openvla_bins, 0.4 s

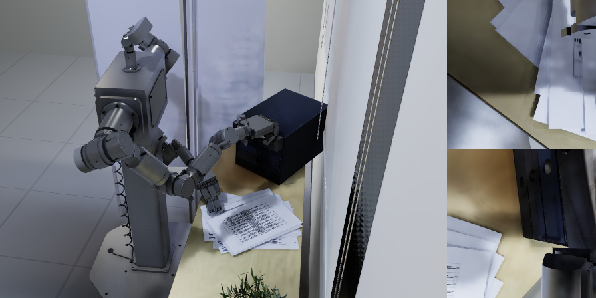R 142 -38 2037, -7 64 76, -98 11 -17, 79, tips -59 -50 146, -83 -140 146, -60 -161 143, -6 -90 64. L -91 224 2046, -11 84 54, 83 38 -41, 94, tips -60 63 141, -80 167 130, -59 194 128, -11 105 33. Camera 1374, 0 -83 -56

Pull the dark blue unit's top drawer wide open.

124 132 126 128 128 128 161 128 128 128 128 128 128 128 128 128 128 128 128 128 128 128 128 128 128 189 128 128 128 128 128 128 128 128 128 128 128 128
